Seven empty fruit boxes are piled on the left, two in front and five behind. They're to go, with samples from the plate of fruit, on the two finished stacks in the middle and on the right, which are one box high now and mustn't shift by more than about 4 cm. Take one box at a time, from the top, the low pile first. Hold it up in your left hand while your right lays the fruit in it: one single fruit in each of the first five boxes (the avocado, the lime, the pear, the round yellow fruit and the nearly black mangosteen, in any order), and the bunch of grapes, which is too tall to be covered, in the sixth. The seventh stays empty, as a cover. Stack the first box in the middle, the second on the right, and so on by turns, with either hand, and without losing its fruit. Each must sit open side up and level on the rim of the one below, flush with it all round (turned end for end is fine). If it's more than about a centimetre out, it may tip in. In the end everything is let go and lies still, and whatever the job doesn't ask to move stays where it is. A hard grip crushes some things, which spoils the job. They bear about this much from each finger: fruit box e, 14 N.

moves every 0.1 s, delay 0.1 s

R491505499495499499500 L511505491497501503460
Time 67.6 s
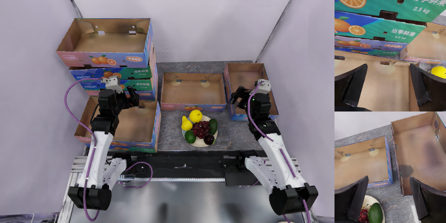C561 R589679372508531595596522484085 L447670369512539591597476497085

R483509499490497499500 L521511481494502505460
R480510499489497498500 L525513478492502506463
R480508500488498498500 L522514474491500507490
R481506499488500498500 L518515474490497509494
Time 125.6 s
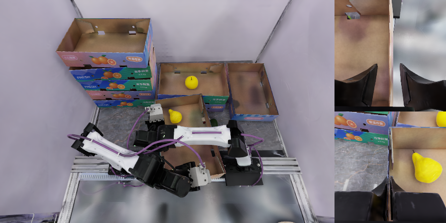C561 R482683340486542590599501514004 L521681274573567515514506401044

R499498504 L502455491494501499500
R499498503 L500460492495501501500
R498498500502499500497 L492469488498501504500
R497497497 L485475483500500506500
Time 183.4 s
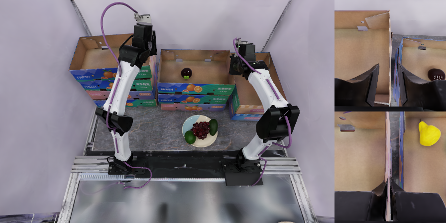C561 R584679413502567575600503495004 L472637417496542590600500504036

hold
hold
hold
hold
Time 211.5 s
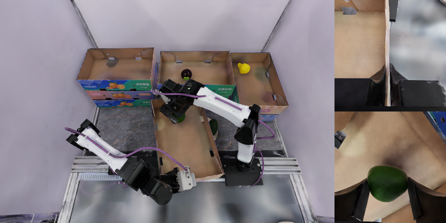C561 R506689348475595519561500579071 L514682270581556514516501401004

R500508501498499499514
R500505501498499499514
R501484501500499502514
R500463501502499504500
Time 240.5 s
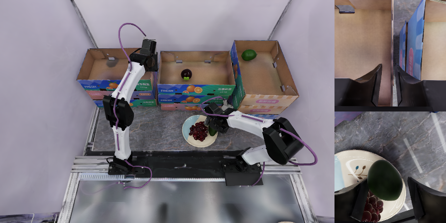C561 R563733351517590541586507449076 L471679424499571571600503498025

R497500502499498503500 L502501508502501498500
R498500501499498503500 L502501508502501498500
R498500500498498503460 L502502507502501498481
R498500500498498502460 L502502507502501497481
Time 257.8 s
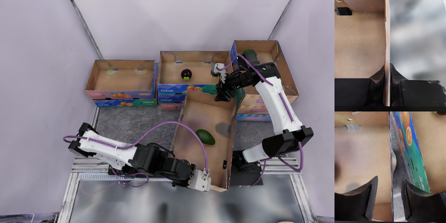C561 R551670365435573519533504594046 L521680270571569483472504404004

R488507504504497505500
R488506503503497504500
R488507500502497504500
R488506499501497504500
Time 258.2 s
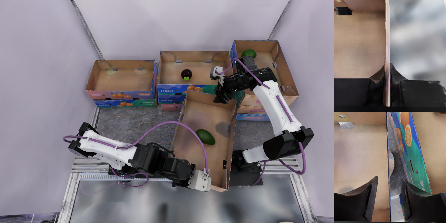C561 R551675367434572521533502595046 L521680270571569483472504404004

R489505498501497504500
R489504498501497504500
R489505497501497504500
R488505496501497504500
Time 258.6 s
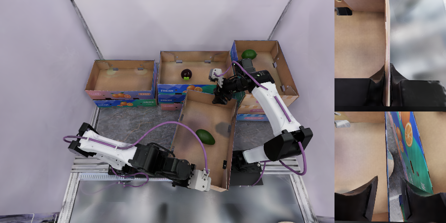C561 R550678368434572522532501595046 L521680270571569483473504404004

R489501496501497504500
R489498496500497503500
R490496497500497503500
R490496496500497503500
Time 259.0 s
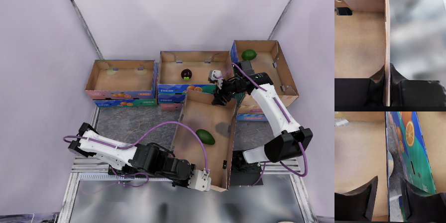C561 R550680368434571522532500595046 L521680270571569483473504404004

R490496496499497503500
R490496496500497503500
R491496497499498503500
R494497498499499503500
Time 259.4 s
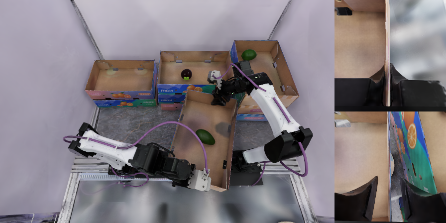C561 R549680367433571521530500595046 L521680270571569483473504404004

R497497499
R498498500
hold
hold
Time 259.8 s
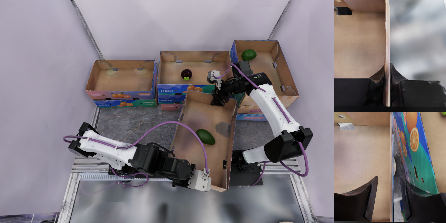C561 R547679366431570520530502596046 L521680270571569483473504404004

hold
hold
R501499501501500500478
R501500501501500500478
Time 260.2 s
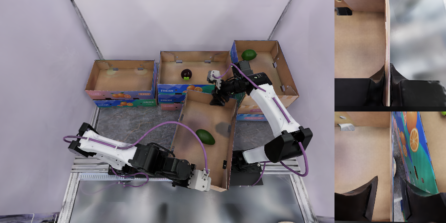C561 R547679366431570520530502595043 L521680270571569483473504404004

R501500501501500500466
R501500501501500500480
R501500500500500500488
hold
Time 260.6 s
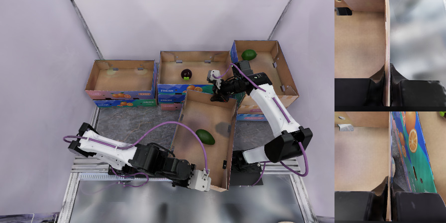C561 R547679367431569521530501595004 L521680270571569483473504404004

hold
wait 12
R500501498498500500500 L500498500500501500540
R500502499496500501500 L500495500500501500540
R499502499495500502500 L500481499500501500531
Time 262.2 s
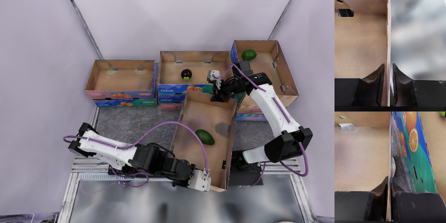C561 R547679367431569520529501596004 L521680270571569483473504404015

R498501501494500503500 L499466499
R498500502495500504500 L500461498
R499498503497501504500 L496459497
R499497502498501503500 L490464497500501504500
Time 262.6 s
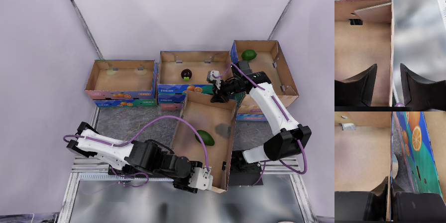C561 R547680366431570517529506596004 L522669270574565483473506404045

R498497501498500503500 L488469497500501506500
R504490497498504503500 L477472496500500507500
R509483492499507502500 L465477494500500508500
R511483491499508501500 L464486494500500508500
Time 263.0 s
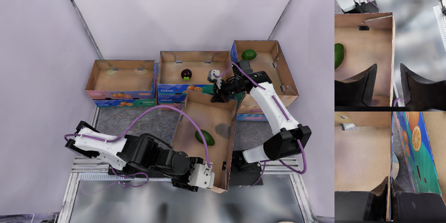C561 R548679366430569516530508595004 L521657270575565484473507404045

R515476485499510501500 L460487491499499508500
R520472483500512501500 L457486490499497507500
R525471482499513500500 L453482487499496506500
R528470481498515500500 L451486495499495506495
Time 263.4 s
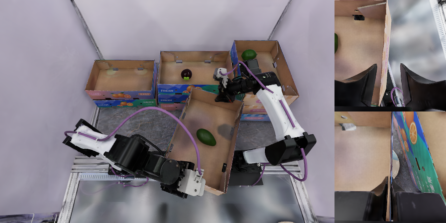C561 R553673363430568523537507593004 L511653266571569484471508405045

R530470481497515500500 L451494506499493507495
R532471481496517499500 L450501515500491509492
R523481484496512499500 L463502513500492508495
R522481485496513499500 L464506517501493509500
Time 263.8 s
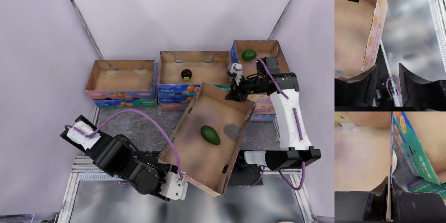C561 R562662359434567534550506587004 L499651265569571486473507404038

R525480487495515499500 L465509523501493509500
R529477490496517499500 L463511525501493510500
R529477495497518499500 L462513532502493511500
R526483499495518500500 L464518538503493512500
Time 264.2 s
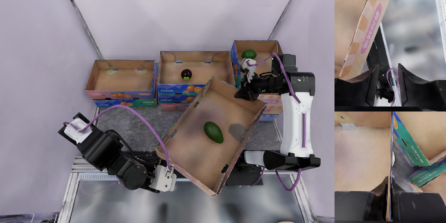C561 R569653356438566543560505580004 L490651270567574490477507403037

R524489503493518500500 L469521538504494514500
R523493508494518500500 L473523538504496514500
R522497511494517499500 L476522537504499514500
R522499513495518499500 L478523538504500515500
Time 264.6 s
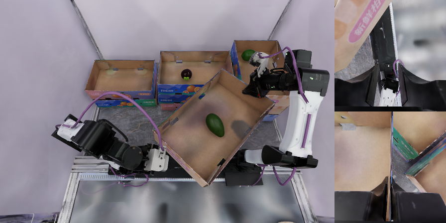C561 R575647356444566550571507570004 L484654284563578500488509401037

R518501512496514498500 L482518524502503513500
R517503513497514498500 L483517521501505512500
R517503516498514498500 L483519521500507511500
R519502519499515498500 L482521528500504511500
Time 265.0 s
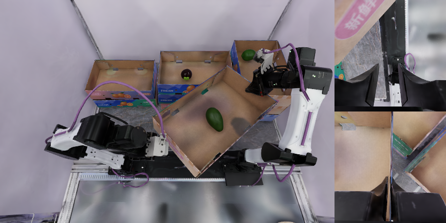C561 R579647358448567553577510563004 L480659296556582508494514401037

R518502519500514498500 L484518521500505509500
R516502520501513497500 L485515512499508508500
R514502519501512497500 L487514507498508507500
R513502519501511497500 L487513507497506506500
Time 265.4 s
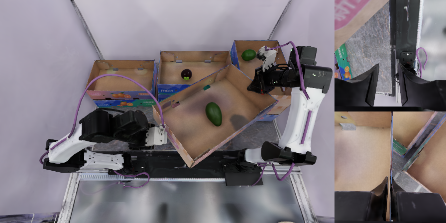C561 R582647360453568556582511556004 L476663307551585514497518402037

R511503518501511497500 L488512505496505505500
R511504517500510498500 L490511501496506505500
R510504516500509498500 L492510498495506504500
R508505515500507498500 L493510496495505504500
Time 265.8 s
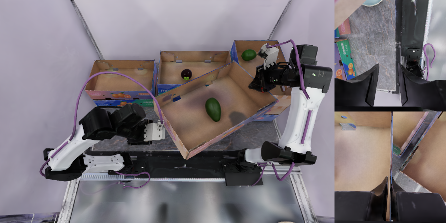C561 R584647362457568560586510550004 L473665312548586516497520402037

R508505514500507498500 L493509496494504503500
R507505514501506498500 L493509495494503503500
R507505514501506498500 L494508496494503503500
R507505513500506498500 L495508493494503502500
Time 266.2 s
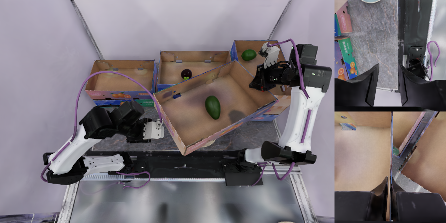C561 R584647364459568561587510548004 L471666315547587517496522402037

R506503512501505497500 L497507491493503502500
R506503511501505497500 L498506489493503502500
R505503511501504497500 L499505489493503501500
R505503511501504498500 L499505489493503501500
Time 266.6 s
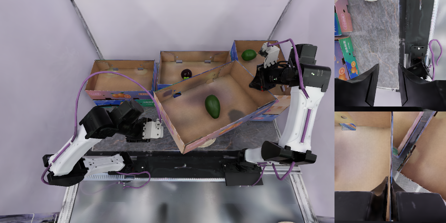C561 R585647364460568561588510546004 L471667315546587517495522403037

R505503511501504498500 L499505489493503501500
R504503510501503498500 L498505490493502502500
R503503507 L498504492495501502500
R502501504 L498502495496500501500
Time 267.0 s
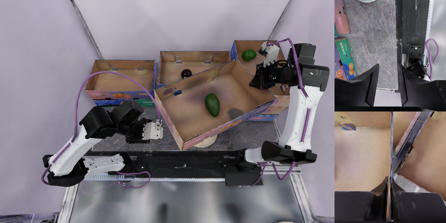C561 R586648366463569562589509544004 L471667314546588513493518402037

L499501497
hold
hold
hold
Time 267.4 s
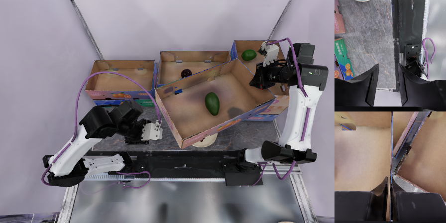C561 R586648367464569563590508543004 L470668312546588511493516402037

hold
R499497507501501499500 L493505513502499502500
R499494516502502497500 L486510525502499503500
R499493517503502497500 L486510525502499503500
R501491521504504497500 L486512527503503503500
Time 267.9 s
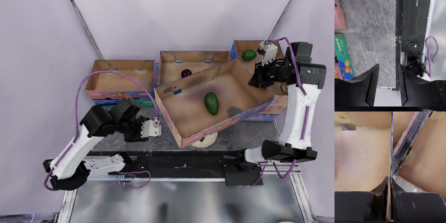C561 R585649369464570562590508543004 L467670317544589514499516401037

R503491521504505498500 L488513528503506504500
R503490520504505499500 L487514529502505504500
R501491522504507499500 L484511533502505504500
R501491521504508499500 L482509534503506504500
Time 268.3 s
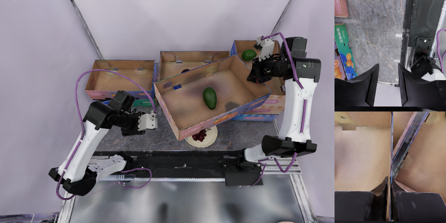C561 R585648374467570563591506541004 L462673324539591516501517401037

R499490521504509499500 L478508537503506504500
R500488521505510499500 L476506537503506505500
R501488521505512499500 L476505538502507506500
R501488520505513499500 L475501538503507506500
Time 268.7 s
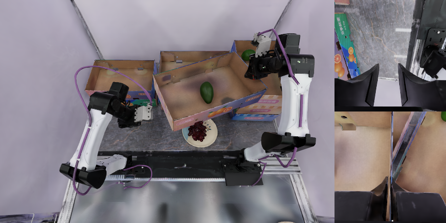C561 R584649379471571564593506535004 L454678335534593514502514401037

R502488516505510499500 L483496528505506504500
R503487518505510499500 L480494529506505504500
R503488521505510499500 L477494531506504505500
R502488525505511499500 L469495538505502507500
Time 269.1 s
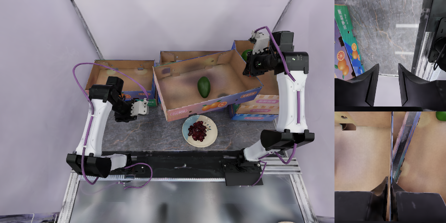C561 R584649384478572566596506526004 L447680344530595512498513401037

R502489520505508499500 L477496530503503506500
R502488519506509499500 L476497530504503507500
R502486519506509499500 L473496531505503508500
R501485523507510499500 L467496538505502509500
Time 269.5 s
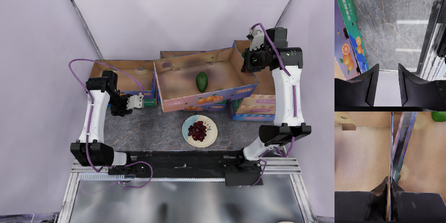C561 R583651389483573567598505519004 L440681352526596512498513401037

R501485520507508500500 L473496531504502508500
R503488518506510499500 L473497532504502509500
R503487516506511499500 L472497531504502509500
R501485518507512499500 L466496537504500510500
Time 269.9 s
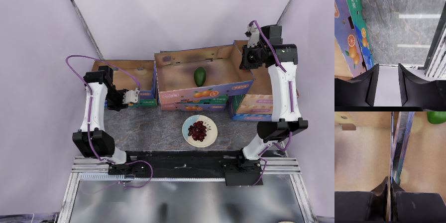C561 R583651394488573568599505512004 L433682361521597512497513401037

R502485515507510499500 L472497530504500508500
R503487517506509499500 L471498530503501508500
R504486519506509499500 L470497531504501509500
R503485522507509499500 L465496537504501509500
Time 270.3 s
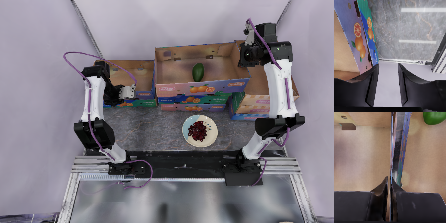C561 R582651397494572569600504505004 L426684369516598514498514401037

R503488515505507499500 L472498528503501508500
R503490512504506499500 L472499528502501508500
R503488511504505499500 L471497529503501508500
R503487511505505499500 L468496533503500509500
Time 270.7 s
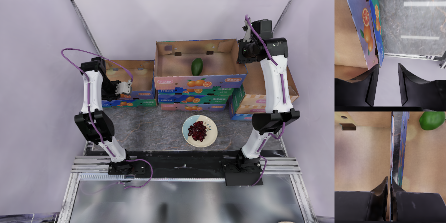C561 R582651403497571570600504500004 L418685378512598515497515401037

R502489509505505499500 L471498527502500508500
R503491506504504499500 L475499522501500507500
R503489505504504499500 L479496518502500507500
R503488506504503499500 L480494517502500506500
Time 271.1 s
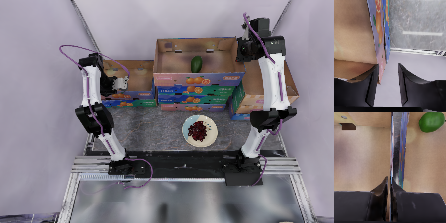C561 R581651405499571570600504498004 L412687386507599516498516401037

R503488506504503499500 L482495514501500506500
R503489504504503499500 L483496512501501505500
R503490502504502499500 L485497508500501505500
R503489502504502499500 L487497507500501505500
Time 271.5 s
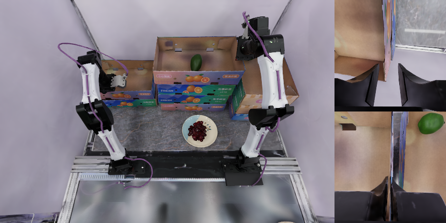C561 R581651407500571570600504496004 L408687391505598517498517402037

R503489502504502499500 L487495507500500505500
R503489503505502499500 L487496507500500504500
R503489503505502499500 L488496506500500504500
R503489502505502499500 L490497502499500504500
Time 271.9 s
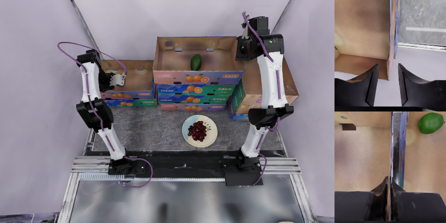C561 R581651407500571570600504496004 L406687393503598518497518402037

R503489502505502499500 L492496500499500504500
R503489502505502499500 L494495500500500503500
R502489502504502500500 L494495500
R501490502504501500500 L495495500
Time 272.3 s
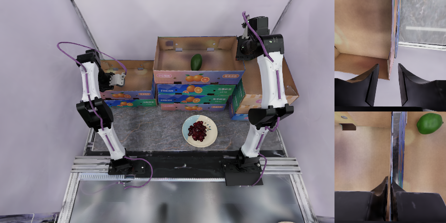C561 R582651407501571570600503495004 L405687394502598518497518402037

R501490501504501500500 L495496499
R500493501 L496498498
R500494500 L497500498
R500495499
